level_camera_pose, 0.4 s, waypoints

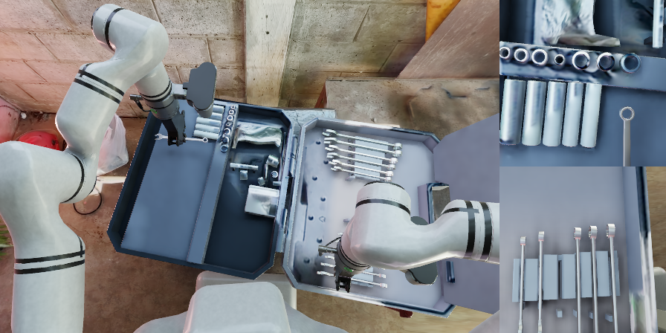R 198 623 -24, 13 97 -21, -18 -18 -97, 8. L -163 615 290, -1 100 2, -8 1 -100, 6. Camera 705, 1 94 33, 100 -1 0
R550656244513597479482482403008 L459654322499600502492501400006

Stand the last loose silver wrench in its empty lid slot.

R549656244513597480482482403008 L460653322500600502492502400000
